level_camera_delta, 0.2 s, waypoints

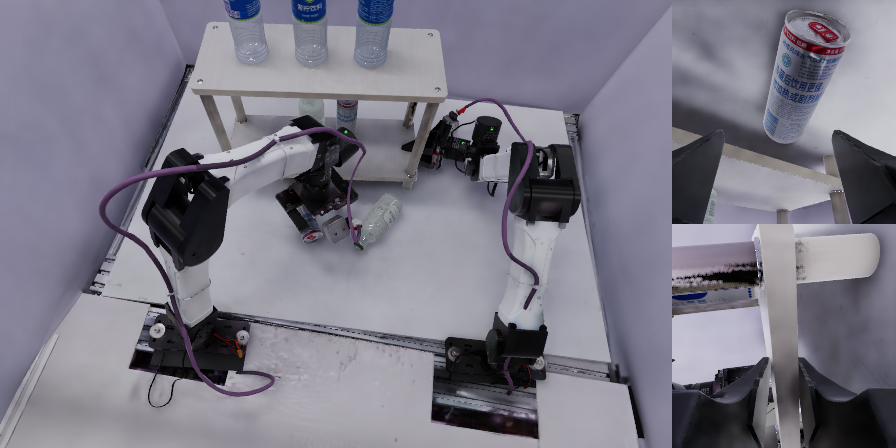R 194 774 612, -90 16 39, 15 99 -6, 20. L -48 744 441, 0 100 -1, -82 -1 -58, 87. Camera 828, 2 89 46, 100 -2 0

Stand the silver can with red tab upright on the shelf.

R500505500497502499480 L487521493500516500490
